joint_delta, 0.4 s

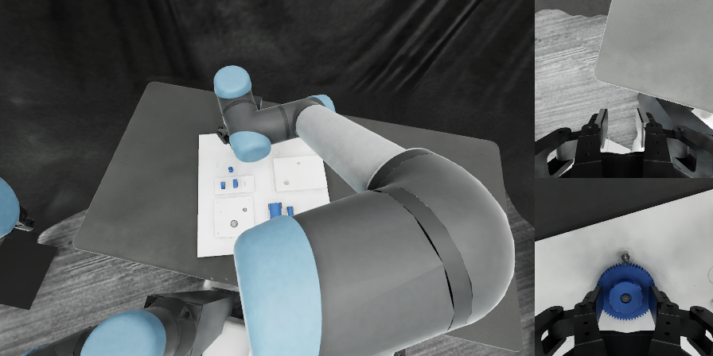R joints -153 -55 94 -130 -90 28, 515 167 35, 0 0 -100, -1 -100 0, 44. L joints -149 -121 125 -95 -90 16, 164 506 268, 0 0 -100, 26 -96 0, 29. Camera 143 26 758, 37 7 -93, 18 -98 0

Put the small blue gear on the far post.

R497469498533502497499 L500500500500500500501
